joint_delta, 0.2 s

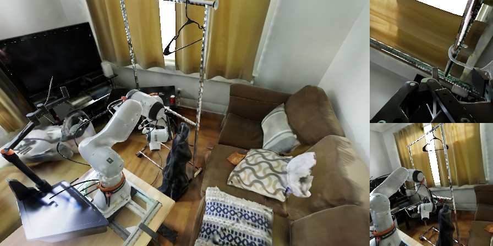R joints -5 57 13 -120 139 83 64, 616 265 373, 71 64 28, 42 -7 -91, 46. Camera -196 -585 1303, 62 40 -68, 54 -84 0

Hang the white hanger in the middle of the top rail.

R529595502595507500484501
